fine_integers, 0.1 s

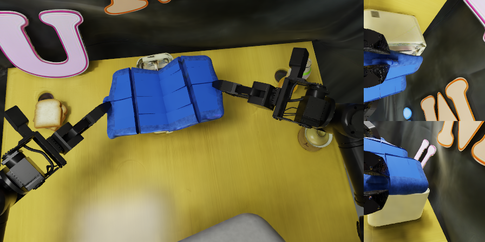R 505 -107 271, 51 72 -47, 5 -57 -82, 21. L 478 196 273, 67 -65 -35, -5 -51 86, 16. Camera 186 26 1018, 29 -3 -96, -11 -99 0
50526,-10689,27081,-21086,2446,-6040,2146,47766,19638,27257,19782,3907,7972,1638

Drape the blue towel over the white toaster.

51813,-10539,27065,-21058,2413,-6053,0,49022,19677,27157,19780,3888,7956,0
